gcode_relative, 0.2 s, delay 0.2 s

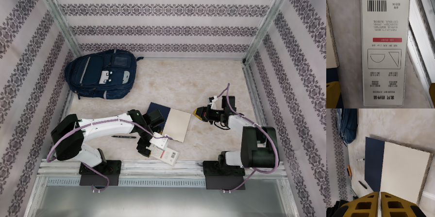R 265 -172 101, 36 80 -48, -7 -48 -87, 0. L 100 42 84, -13 -27 -96, -91 41 0, 92. Camera -193 -9 954, 49 1 -87, 1 -100 0

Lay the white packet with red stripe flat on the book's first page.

T2 G91 G1 X-3.6 Y-15.5 Z-31.2 A-1.1 B-0.5 C0.3 S93.0
